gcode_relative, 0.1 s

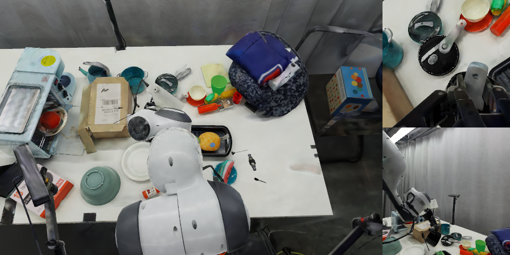R 651 131 199, 61 -13 -78, -50 -82 -26, 26. Camera 105 34 1136, 45 0 -89, 0 -100 0

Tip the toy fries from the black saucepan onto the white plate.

G91 G1 X-9.6 Y11.4 Z-3.4 A-3.0 B-1.3 C1.8 S0.2
